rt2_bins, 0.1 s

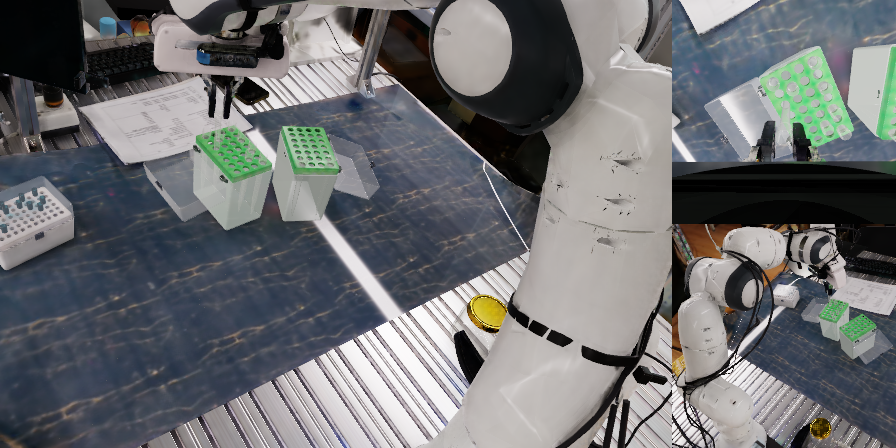R 636 53 217, -2 0 -100, -36 -93 0, 14. Camera -51 442 774, 49 -53 -69, -55 -80 23

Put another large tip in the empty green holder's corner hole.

0 129 128 142 128 128 128 229
